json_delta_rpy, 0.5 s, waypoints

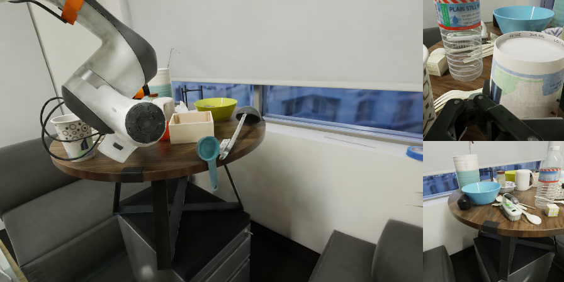R 423 6 57, 39 88 -26, 91 -41 -1, 72. Camera 72 -587 246, 74 55 -37, 58 -81 -5

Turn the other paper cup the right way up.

{"arm": {"position": {"x": 2.7, "y": -1.7, "z": -11.3}, "rotation": {"roll": 0.5, "pitch": -0.6, "yaw": 0.6}}}
